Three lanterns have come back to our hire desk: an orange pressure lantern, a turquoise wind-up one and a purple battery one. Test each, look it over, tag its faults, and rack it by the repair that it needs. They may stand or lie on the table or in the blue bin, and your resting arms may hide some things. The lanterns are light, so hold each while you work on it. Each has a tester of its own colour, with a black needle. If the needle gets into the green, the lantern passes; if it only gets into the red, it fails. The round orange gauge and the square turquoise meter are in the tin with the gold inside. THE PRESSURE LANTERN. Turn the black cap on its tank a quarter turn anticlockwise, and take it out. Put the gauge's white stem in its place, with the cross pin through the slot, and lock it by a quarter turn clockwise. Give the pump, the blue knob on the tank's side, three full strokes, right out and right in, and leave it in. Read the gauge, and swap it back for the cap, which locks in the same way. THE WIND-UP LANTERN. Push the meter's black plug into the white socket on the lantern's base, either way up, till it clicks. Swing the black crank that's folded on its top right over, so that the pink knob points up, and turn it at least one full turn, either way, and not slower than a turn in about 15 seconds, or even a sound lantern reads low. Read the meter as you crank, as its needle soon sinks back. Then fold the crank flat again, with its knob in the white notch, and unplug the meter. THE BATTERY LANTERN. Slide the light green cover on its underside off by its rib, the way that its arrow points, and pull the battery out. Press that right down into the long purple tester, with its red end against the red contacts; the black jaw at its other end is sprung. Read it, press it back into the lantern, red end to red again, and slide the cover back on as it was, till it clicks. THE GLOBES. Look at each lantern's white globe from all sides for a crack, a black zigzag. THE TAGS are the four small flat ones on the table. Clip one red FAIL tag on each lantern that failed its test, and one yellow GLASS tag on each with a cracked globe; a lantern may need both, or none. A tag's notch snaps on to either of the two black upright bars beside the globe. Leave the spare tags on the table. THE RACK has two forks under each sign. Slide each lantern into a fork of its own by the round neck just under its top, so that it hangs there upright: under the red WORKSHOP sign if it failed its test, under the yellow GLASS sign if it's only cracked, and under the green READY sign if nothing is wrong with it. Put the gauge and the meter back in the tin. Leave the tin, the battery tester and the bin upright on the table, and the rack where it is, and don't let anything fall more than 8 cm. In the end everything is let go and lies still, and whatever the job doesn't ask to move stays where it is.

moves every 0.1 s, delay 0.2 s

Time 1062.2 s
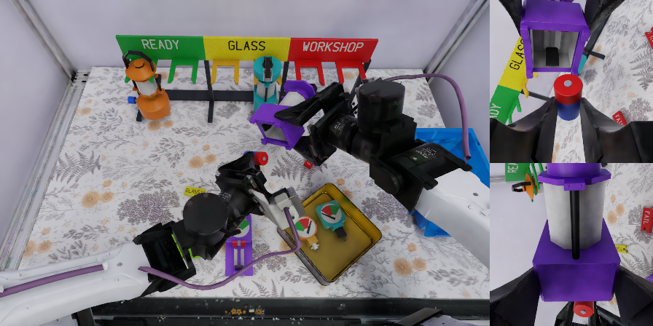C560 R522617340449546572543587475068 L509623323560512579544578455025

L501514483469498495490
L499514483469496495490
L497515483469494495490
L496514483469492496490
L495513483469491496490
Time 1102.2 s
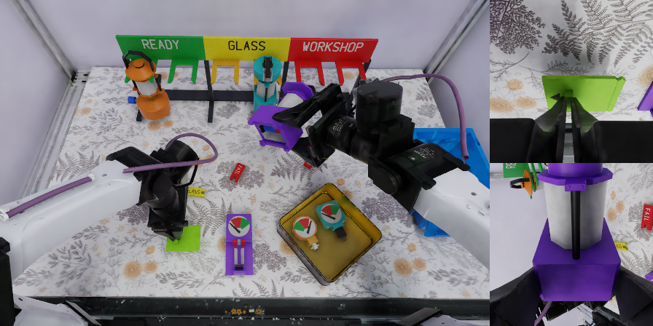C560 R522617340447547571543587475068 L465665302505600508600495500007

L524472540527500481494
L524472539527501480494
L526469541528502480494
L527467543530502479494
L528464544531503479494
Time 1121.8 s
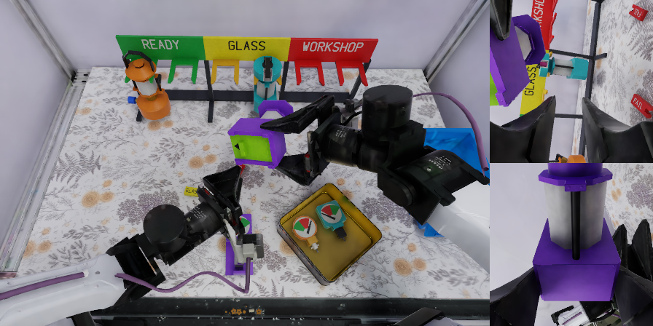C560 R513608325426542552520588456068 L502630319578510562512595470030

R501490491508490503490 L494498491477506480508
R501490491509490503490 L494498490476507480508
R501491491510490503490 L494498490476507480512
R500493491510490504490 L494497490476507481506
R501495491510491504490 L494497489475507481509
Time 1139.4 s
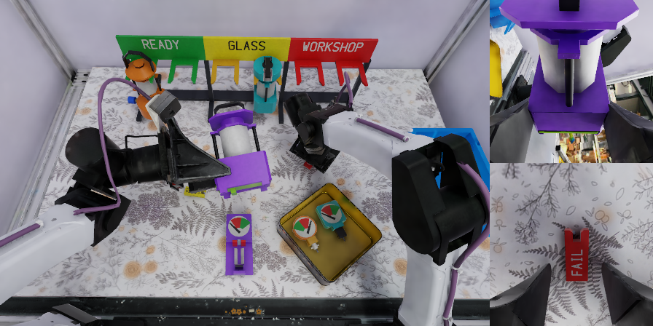C560 R549674354532587538577500436052 L497605309598492517497404473068

R500499500500501499460
R500499500500501499460
R500499500500501499460
R501499500500501500479
R501499500500501499479
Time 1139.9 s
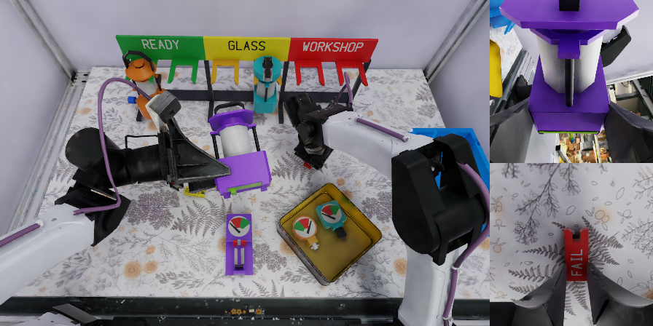C560 R549674354532587538577500436021 L497605309598492517497404473068

R501499500500501499479
R500484500499500499490 L500504500505500502490
R501469499 L501507499510500503490
R501468501 L501507499510500503490
R498464495499492501490 L503512498515500504490
R497462486496485501490 L504516498520500505490
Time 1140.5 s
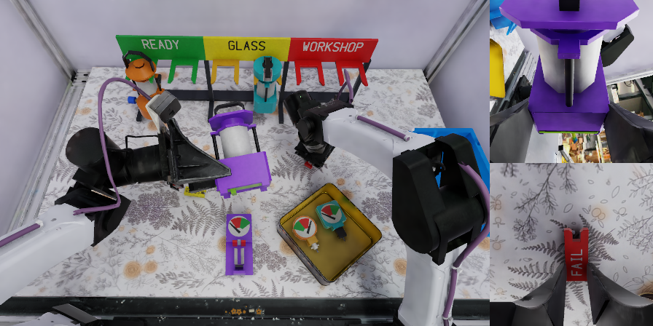C560 R549672354533587536577498436021 L497605309598493517498405470068

R495459481494478502490 L504520497525500507490
R492454480495473503490 L504521498528500507490
R490455480496471504490 L504522499530500508490
R490460478495470504490 L504522500530500508490
R490466476495469504490 L505522500531501508490
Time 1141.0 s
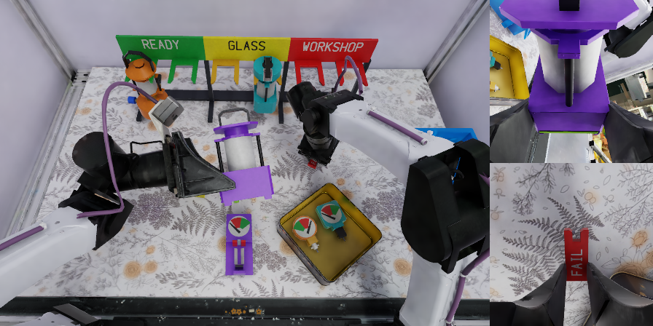C560 R549664349527590534586493450021 L498611307599495514503413450068

R490470474494468503490 L504522500531501507490
R489471472495467503490 L504523499531502507490
R489471472496467503490 L504524499530502507490
R488471472497466504490 L505524500530502507490
R487471472497466504490 L505524500530502507490
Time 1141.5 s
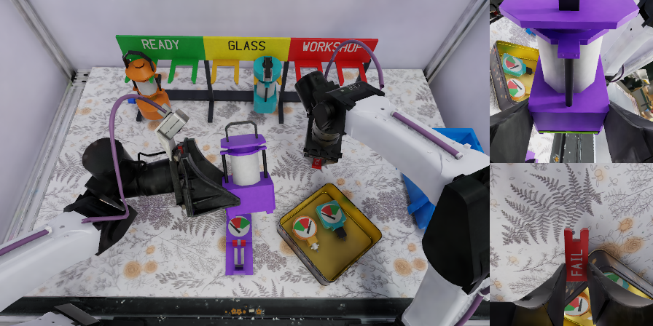C560 R547654343514593534598493480021 L500617306599498512507435424068

R487472472498466505490 L505525501530503507490
R487473472499466504490 L505525501530503506490
R487474471500466505490 L505526501530504506490
R487473472500466505490 L505527501530504506490
R487473472501466505490 L505526501530504506490
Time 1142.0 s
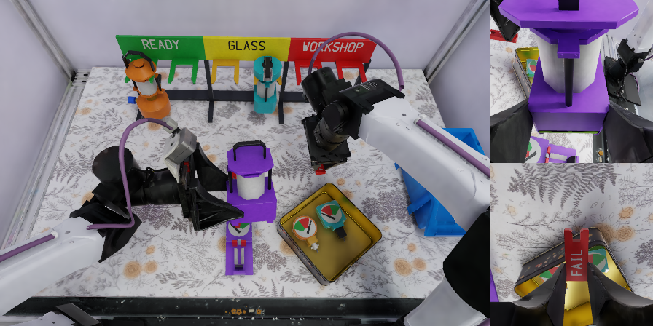C560 R544646335500595531599495515021 L501623305600501508508465407068

R487474473502466505490 L505524501531505505490
R487474473503465506490 L505524500531505505490
R487475472503465506490 L506525501531506504490
R488475472503466506490 L504518501524505503490
R487476472504466507490 L503511502517504501490
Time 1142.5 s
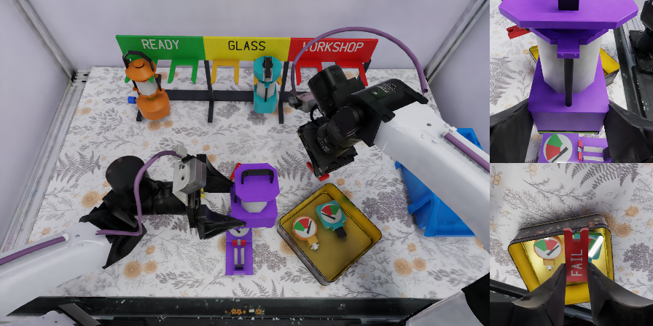C560 R542639327487595529588498548021 L503632304600505505505496400068

R487477471505466507490 L502504502511502500490
R487478471505466507490 L502502501507502500490
R486478471506466508490 L502503500505502500490
R486478472506466508490 L502503500503502500490
R486480472507466508490 L502503500502502500490
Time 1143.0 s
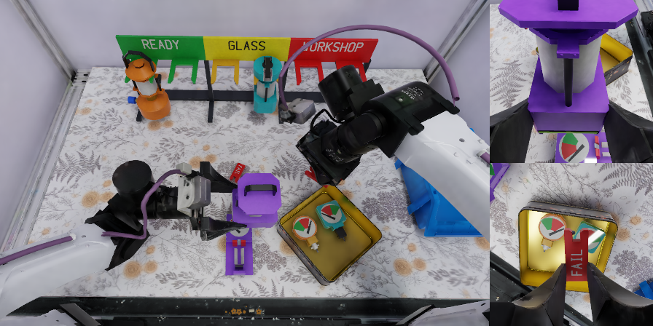C560 R540632320474593525567499575021 L503634304600507504503511401068

R486480471507466509490 L501503499
R486481471508466509490 L501501498
R485482471508466510490 L501499498
R485486471509466510490 L500499498
R484490470509466510490 L500499498
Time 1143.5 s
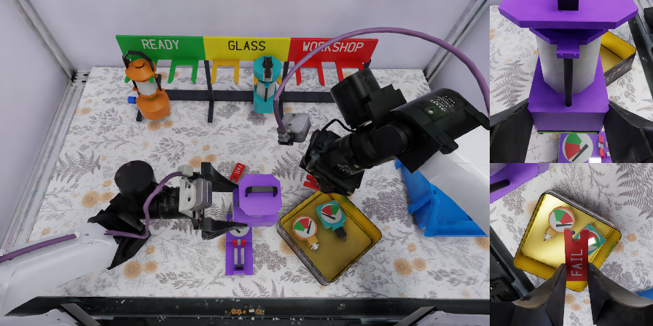C560 R538626312461590520538496592021 L504635305600507504503514401068

R480493475508472510490
R477492481506479509490
R476492486505485508490
R477493490504488508490
R478493492504490508490
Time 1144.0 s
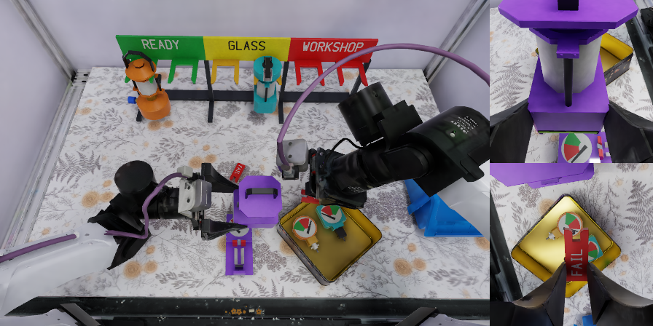C560 R535624305453587513511491599021 L504635304600506502501514401068

R480493494503491508490
R480493494503492508490
R480493494503492508490
R482494495503493507490
R485494495502494507490
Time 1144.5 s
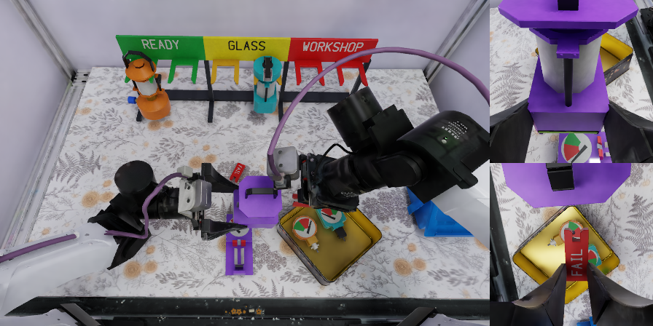C560 R531624304451586512504489599021 L504635304600506502501514401068

R487495496502495507490
R489495497502496507490
R489495497502496507490
R489495496501496506490
R490494496501496506490
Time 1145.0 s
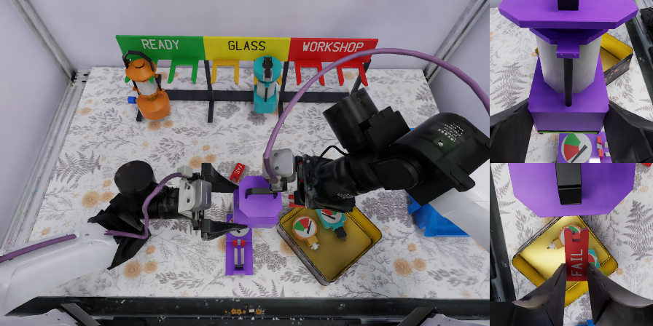C560 R529624303450586512503488599021 L504635304600506502501514401068

R493493496501496505490
R496495498501498503490
R499497499
hold
hold
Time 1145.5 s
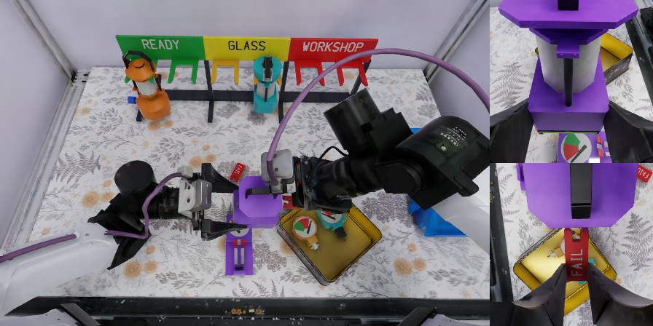C560 R527622302444582511500487599021 L504635304600507502501514401068

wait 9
R499502502499500498490
R497503504499500496490
R496503506499500496490
R498499506500500497490
R500496504
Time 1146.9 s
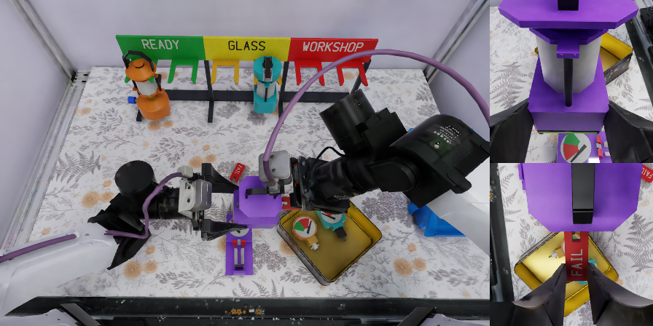C560 R526624302446584508499489599021 L504635304600507502501514401068

R502494503
R502494502
R502495503
R501495503
R501495503
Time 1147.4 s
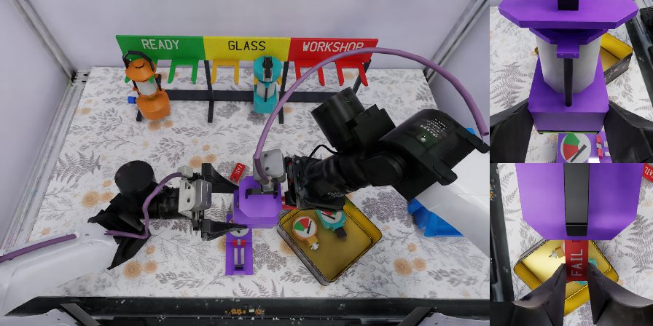C560 R525624303447585507498490600021 L504635304600507502501514401068

R501497502
hold
hold
hold
R498500497500499500490
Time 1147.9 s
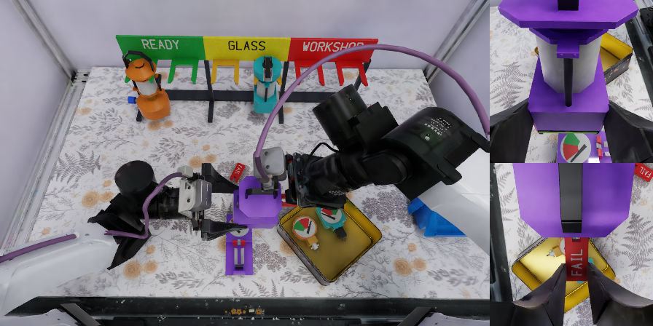C560 R525623304448585509498489599021 L504635304600507502501514401068

R495500494500498500490
R494500493500497500490
R493500492500497500490
R496500495
R497500496
R492499499501500503490 L501500500
R487498503502502505490
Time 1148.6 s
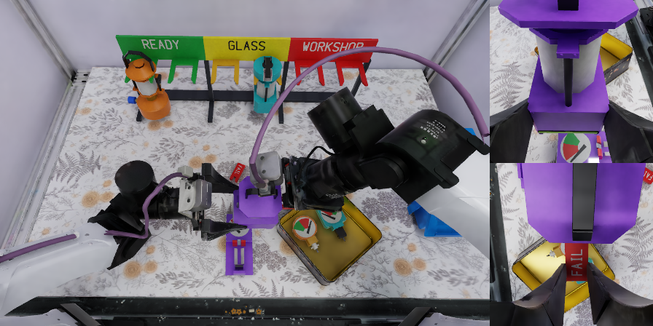C560 R524623303448585508496488599021 L504635304600507502501514401068

R484497503502501506490 L501500499
R482496503502501507490
R481495502501499508490 L502500499
R479494502501498509490 L502500498
R480494501501498509490 L502500498
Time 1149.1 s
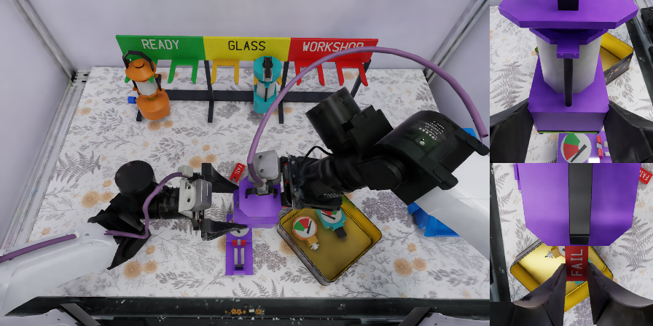C560 R524623303448585510497486599021 L504635304600507503502514401068

R483495500500499508490 L502500497
R488498500500500505490 L502500497
R491500499499500504490 L501500498
R493501499499501503490 L501500498
R495502499 L500500498
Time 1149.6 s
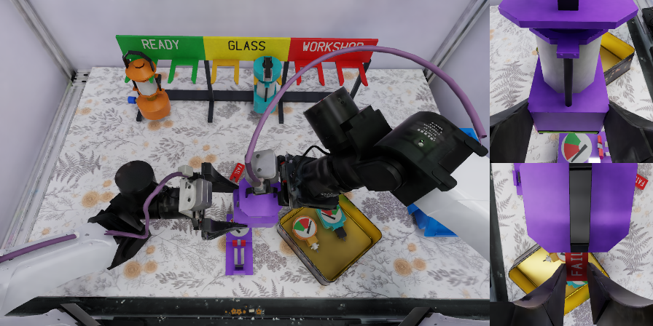C560 R522623304447584511497485599021 L504636305600507503502513401068

R498503498498502501490 L500499499
R498504498
R498504498
R498504498
R498504499
R498504498
R498503499
R498502499
R498500499
R498500499
R498500499
R498499499
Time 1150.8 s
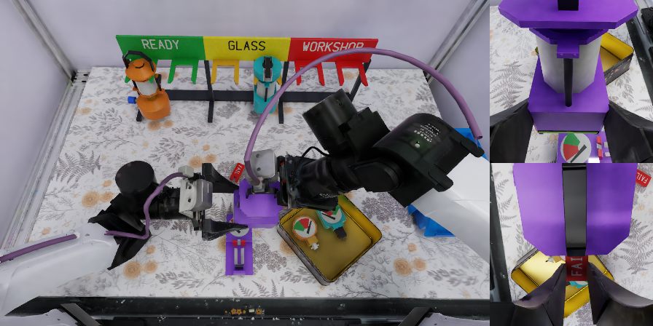C560 R522624304447584511500487599021 L504635304600507503502513401068

R498498499
R499498499
R499498499
R499498499
R499498499
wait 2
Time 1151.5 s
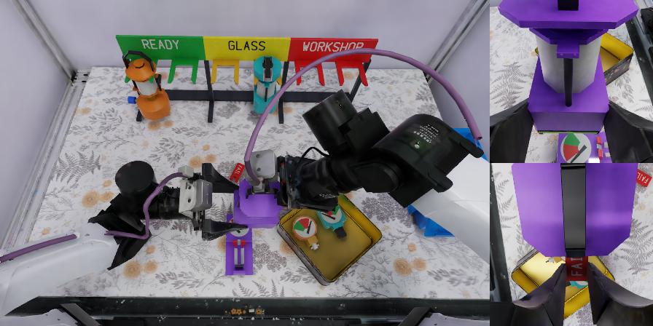C560 R522624304447584511500487599021 L504635304600507503502514401068

hold
R499499500500499500519
R499499500500499500519
R499499500501499500518
L499501502
R502501501 L499501502
R503501501 L499501502
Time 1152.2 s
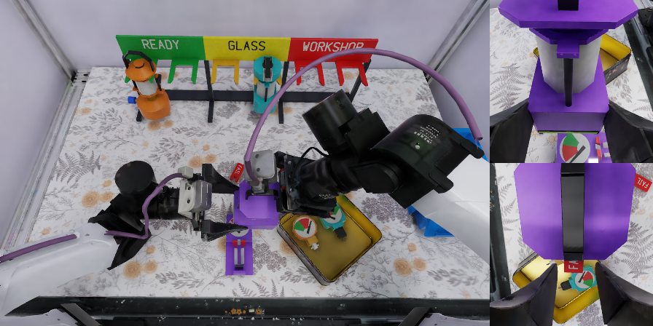C560 R521623303445583510499487599039 L504635304600506501500514401068

R503501502
R513496501
R522492501
R535486500502503500500
R544482499502506503500
R536484497502505504500
R535487494502506506500
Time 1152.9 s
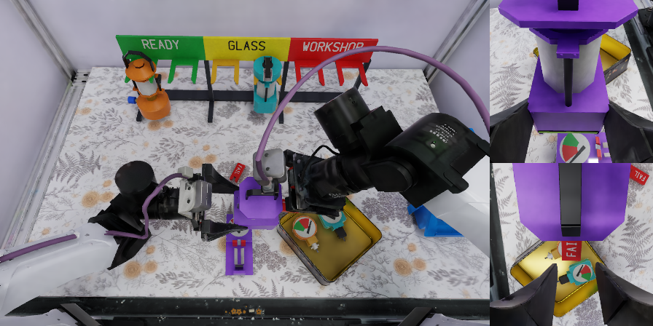C560 R526621304446583513500485599039 L504635304600506501500514401068

R535493493502507507500
R539496494502510507500 L495507502497495499490
R542493496503513508500 L490513502494491498490
R537491495505512508500 L496518511493484498490
R534493495505512508500 L502522520492479498490
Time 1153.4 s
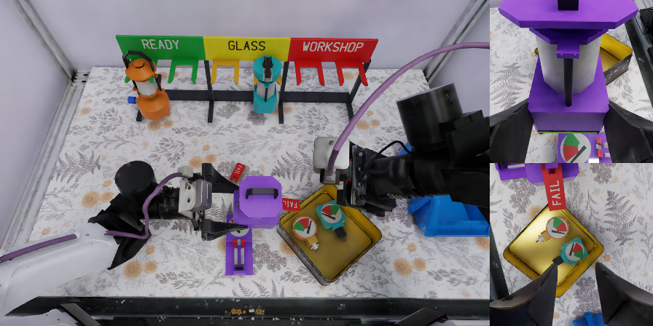C560 R544613304441575531518475595039 L504635304600506504503513401068

R532492496505512507500 L514519532494475498490
R531490497506512506500 L521517538496472497490
R519493499503507504500 L517511529498479498490
R508488496502501501500 L519501534501477496490
R500482494501496498500 L521492541504476494490
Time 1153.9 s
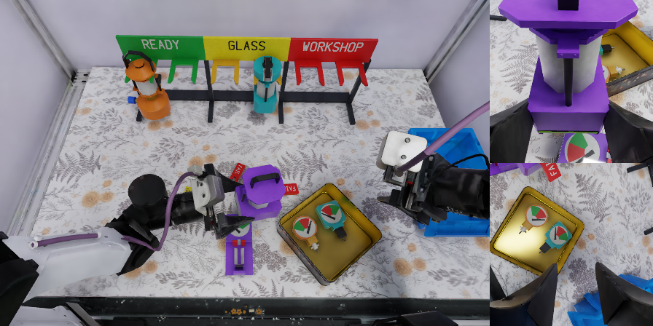C560 R557606303443566550537466586039 L507644311596509526525505403068

R498482494501496498500 L520488535505480494490
R489482495500492496500 L522492536504478494490
R481488493496488494500 L521493538504476494490
R484493495495490494500 L519491532504480494490
R484495498495490492500 L521492534504478493490
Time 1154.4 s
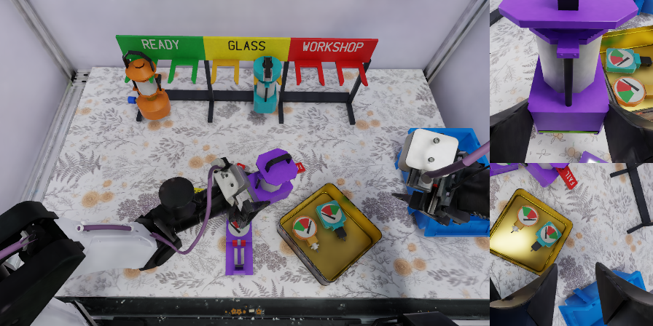C560 R557598301442563552533459585039 L514647322588510547547506412068

R484498497494490490500 L520492536504476493490
R487498497496492492500 L517490530504480493490
R484496497497491491500 L518491530504479493490
R484499498496491490500 L517492531503476493490
R476494497497488488500 L523493538503472492490
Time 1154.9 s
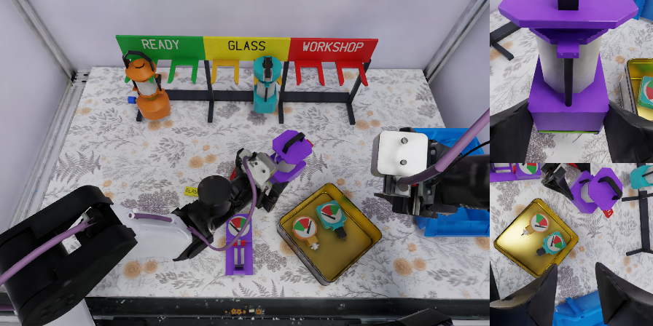C560 R547594299438568539514461591039 L522649333574508566566508425068

R471493497497486488500 L525497538502471492490
R469500498495487487500 L521502536501470494490
R466504498494488486500 L517506535500469495490
R468518501491492490500 L515507533499469495490
R471530503488496494500 L514509531499469496490
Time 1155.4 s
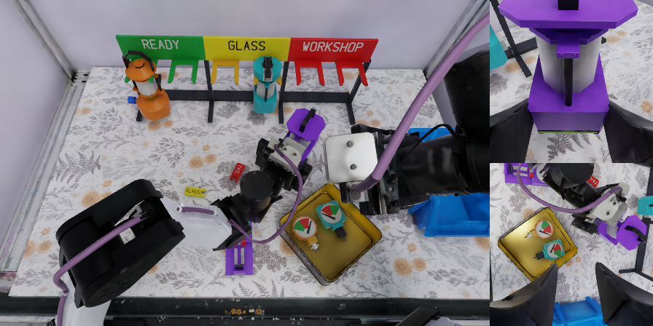C560 R534591298439575525491462592039 L533647346552500585585506448068

R486529505489501497500 L507509520498477497490
R490532507488505502500 L507511519498477498490
R491532509488507506500 L506512518497478498490
R492530508488507507500 L508511516498481498490
R493521508491507508500 L506513514498486500490
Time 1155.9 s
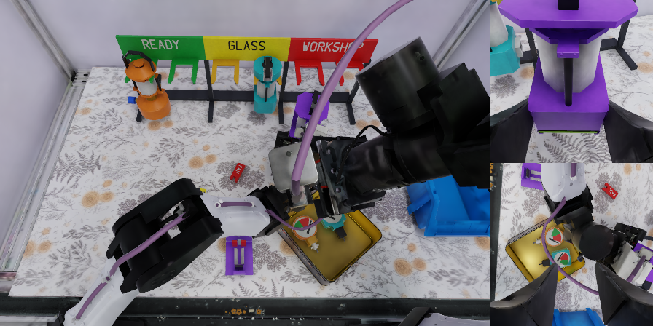C560 R526599298443581513482473594039 L539647358523498597597502477068

R493511507494505509500 L502515512497490501490
R494509504495504508500 L503513513498493501490
R495509503494504507500 L503512513498495501490
R496509503494504505500 L501511512498496501490
R496508503494504505500 L501511511498497501490
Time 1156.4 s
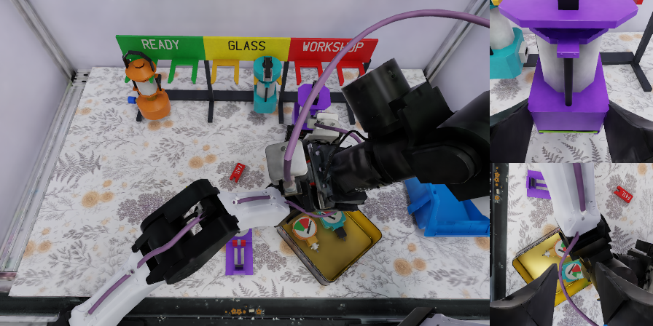C560 R525608300439579509489480597039 L543647364508497600600499492068

R497508503495503504500 L499511512498497501490
R498508502495503504500 L499511513499497501490
R499509501495503503500 L498512513499496501490
R499507501495503503500 L498512511499497501490
R499504501496503503500 L497512507498498501490
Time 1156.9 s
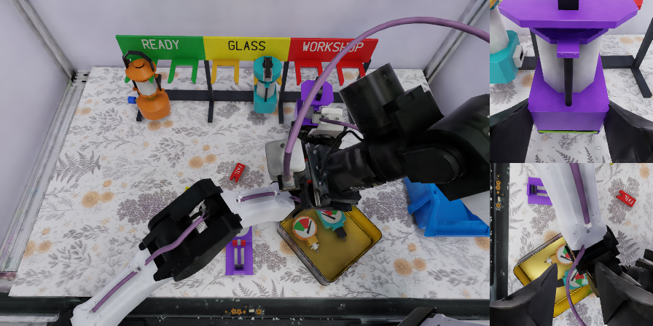C560 R523610301436577507491483598039 L544647367506497600600499494068

R500503500496503502500 L497510504
R500503500496503502500 L498509503
R501503499496502502500 L498507503
R501503499497502501500 L498507503
R501502500497502501500 L498506503
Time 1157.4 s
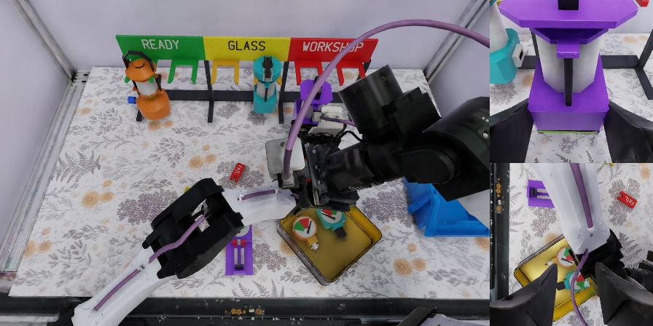C560 R523611301435576507492484598039 L544649369505498600600500495068

L498505503
L499504502
L500502500
hold
hold
